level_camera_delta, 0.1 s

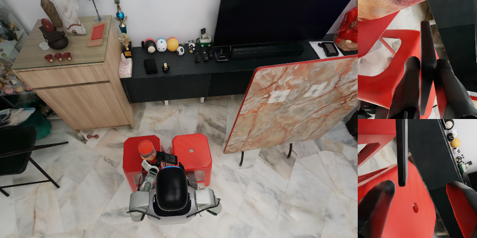R -6 1171 377, -30 25 92, 38 -85 36, 51. L -132 1159 425, 18 48 86, 40 -83 39, 12. Camera 1289, 0 84 54, 100 0 0

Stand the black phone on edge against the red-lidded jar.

R508500499499501497501 L500508485496499497488
